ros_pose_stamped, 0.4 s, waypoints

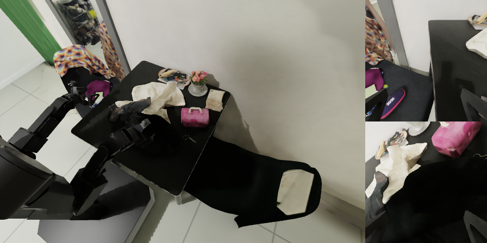R 374 -239 147, 81 -1 -59, -32 -85 -42, 99. L 438 233 76, 93 0 -37, 0 -100 0, 96. Camera 129 -572 805, 46 25 -85, 48 -88 0
right_pose: {position: {x: 0.3744, y: -0.2391, z: 0.1474}, orientation: {x: -0.857, y: 0.249, z: -0.436, w: 0.118}}
right_gripper: {position: 0.0994}
left_pose: {position: {x: 0.4382, y: 0.2327, z: 0.0764}, orientation: {x: -0.827, y: 0.001, z: -0.563, w: 0.002}}
left_gripper: {position: 0.0962}

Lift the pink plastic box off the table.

right_pose: {position: {x: 0.3907, y: -0.2551, z: 0.1684}, orientation: {x: -0.883, y: 0.153, z: -0.431, w: 0.108}}
left_pose: {position: {x: 0.4377, y: 0.2237, z: 0.1096}, orientation: {x: -0.826, y: 0.001, z: -0.563, w: 0.002}}
